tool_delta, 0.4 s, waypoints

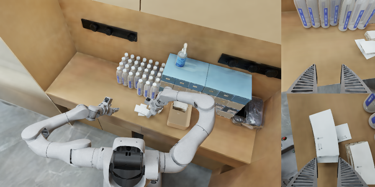R 110 1303 637, -19 97 12, 53 0 85, 55. L -177 1238 662, 28 79 54, 89 0 -46, 66. Camera 1351, 2 84 54, 100 -3 0

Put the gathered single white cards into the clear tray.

R405550392503501488493 L500500500500500500501
